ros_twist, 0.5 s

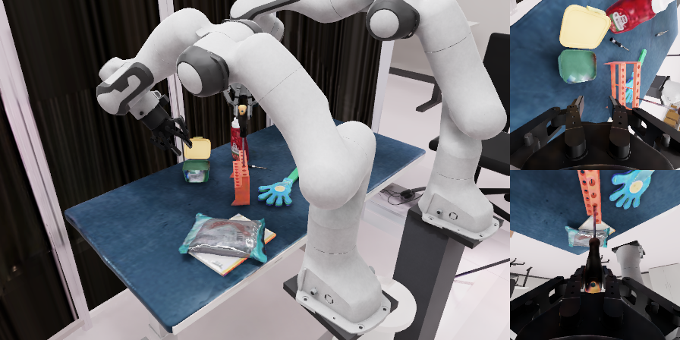R 461 163 283, -61 48 -63, -63 -78 0, 26. L 611 299 148, -37 -47 -80, -50 -63 59, 40. Camera -463 809 735, 69 -52 -50, -60 -80 0

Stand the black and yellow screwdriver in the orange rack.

right_twist: {linear: {x: -0.001, y: 0.000, z: -0.106}, angular: {x: 0.00, y: 0.00, z: 0.00}}
right_gripper: {position: 0.000}
left_twist: {linear: {x: 0.000, y: 0.000, z: 0.000}, angular: {x: 0.00, y: 0.00, z: 0.00}}
left_gripper: {position: 0.040}
